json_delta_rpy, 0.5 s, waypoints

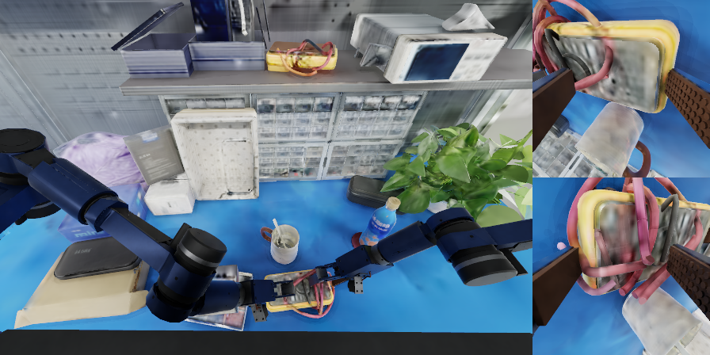R 250 -143 55, 3 51 -86, -18 85 50, 67. L 227 -28 56, 32 -48 -81, 4 87 -50, 72. Base. Camera 19 0 644, 73 1 -68, 1 -100 0

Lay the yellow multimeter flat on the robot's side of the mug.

{"right": {"position": {"x": 0.1, "y": -10.0, "z": 60.0}, "rotation": {"roll": -0.4, "pitch": -0.2, "yaw": -0.8}}, "left": {"position": {"x": -0.1, "y": 10.0, "z": 70.0}, "rotation": {"roll": 0.2, "pitch": 0.0, "yaw": -0.4}, "grip": 0.98}}
